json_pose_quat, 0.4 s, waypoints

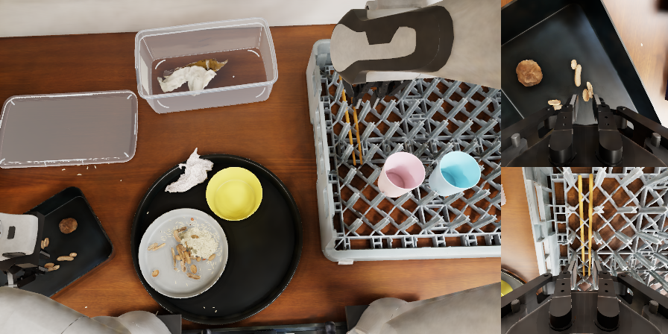R 448 -230 153, -9 0 -100, -2 -100 0, 26. L 174 448 35, -7 -9 -99, -100 -4 8, 22. Camera 24 28 889, 37 -2 -93, -5 -100 0
{"right": {"position": [0.448, -0.230, 0.153], "rotation": [0.001, -0.999, 0.011, 0.045], "gripper": 0.026}, "left": {"position": [0.174, 0.448, 0.035], "rotation": [0.058, 0.720, -0.692, 0.004], "gripper": 0.022}}

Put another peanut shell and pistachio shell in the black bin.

{"left": {"position": [0.174, 0.462, 0.102], "rotation": [0.058, 0.720, -0.692, 0.003]}}
